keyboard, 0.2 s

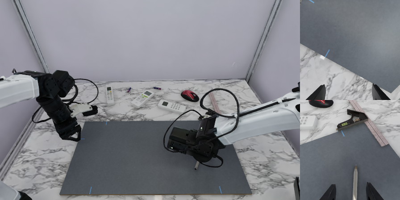R 191 573 444, 28 62 73, 92 4 -38, 41. L -281 535 447, 14 99 9, 54 0 -84, 61. Camera 656, -1 65 76, 100 1 0

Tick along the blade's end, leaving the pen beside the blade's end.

R> a1 f5 s1 i1 e1 x1
